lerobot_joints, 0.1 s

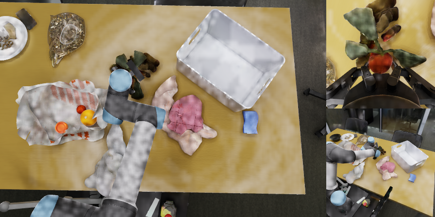R joints -185 -65 94 -133 -79 40, 693 124 37, 26 17 -95, -65 -70 -30, 65. Camera 420 -98 1050, 17 2 -99, 16 -99 1
{"j1.pos": -184.7, "j2.pos": -64.6, "j3.pos": 93.9, "j4.pos": -133.5, "j5.pos": -79.1, "j6.pos": 40.0, "grip.pos": 76}

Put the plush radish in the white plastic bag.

{"j1.pos": -184.9, "j2.pos": -65.8, "j3.pos": 93.1, "j4.pos": -131.5, "j5.pos": -79.1, "j6.pos": 39.8, "grip.pos": 29}
